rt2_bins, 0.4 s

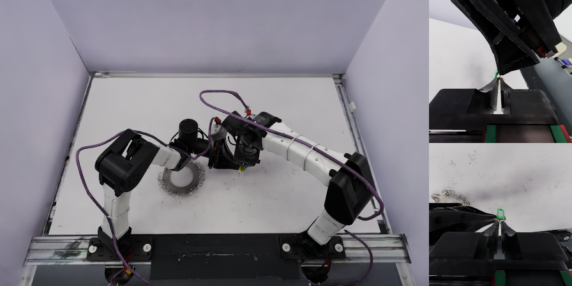R 244 -90 135, 32 -3 -95, -20 -98 -4, 3. L 246 -67 115, -26 -96 -6, -91 22 35, 3. Camera -172 9 946, 52 0 -86, -1 -100 0

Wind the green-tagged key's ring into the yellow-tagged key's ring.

0 128 128 128 128 128 128 255 127 131 130 140 172 132 255
